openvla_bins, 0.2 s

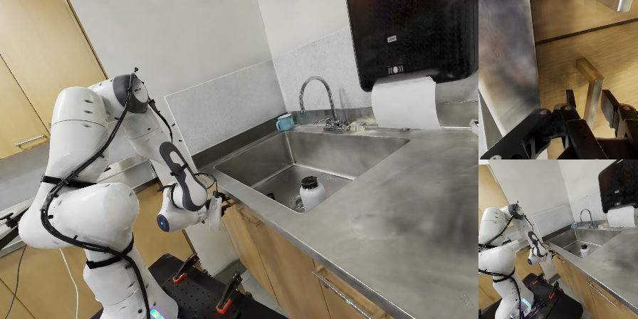R -53 200 1086, 63 -7 77, -6 99 14, 32. Camera 659, -33 -89 -31

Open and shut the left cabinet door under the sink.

130 128 130 128 128 128 92
